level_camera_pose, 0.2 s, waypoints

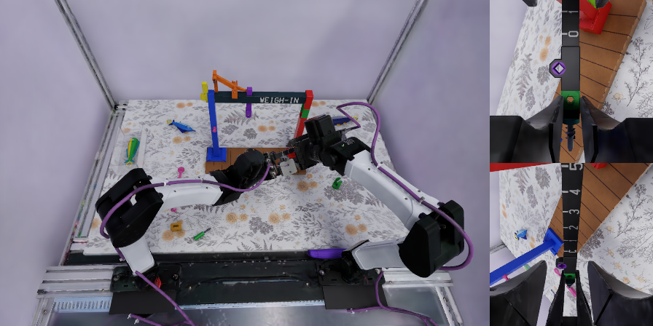R 170 700 532, -10 74 67, 36 65 -66, 44. L 84 744 524, 59 39 70, 36 66 -67, 18. Camera 899, 2 82 57, 100 -2 0
R543675383490574567536565434044 L521686381559539570536566433018

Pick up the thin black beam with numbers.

R543676383491574567537565433044 L521686381559539570536566433000
